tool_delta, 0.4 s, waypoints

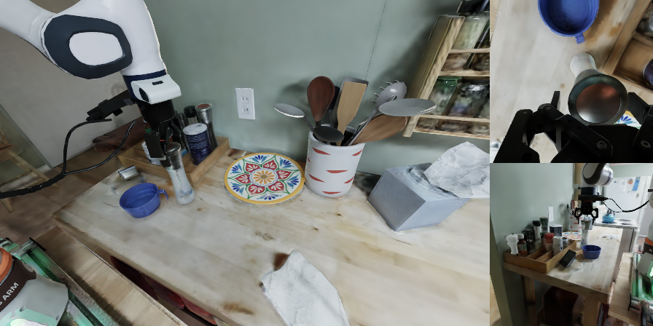R -219 286 446, -1 100 0, 6 0 100, 88. Camera 448, -5 59 81, 100 8 0

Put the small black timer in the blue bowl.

R500497460500499500500
